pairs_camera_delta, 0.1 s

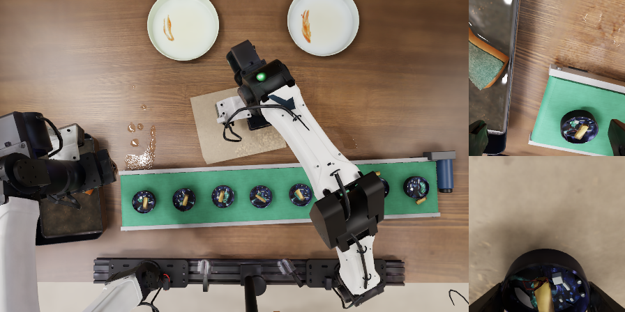R 56 -115 728, 1 2 100, -27 -96 3, 56. L -300 39 611, 1 2 100, 95 -31 0, 82. Camera 749, 0 -1 -100

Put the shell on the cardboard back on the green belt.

R: position x=+10 y=+2 z=-34 rotation rx=+1.3 ry=-0.7 rz=+1.8 grip=-11 | L: position x=+0 y=+0 z=+0 rotation rx=+0.0 ry=+0.0 rz=+0.1 grip=+1
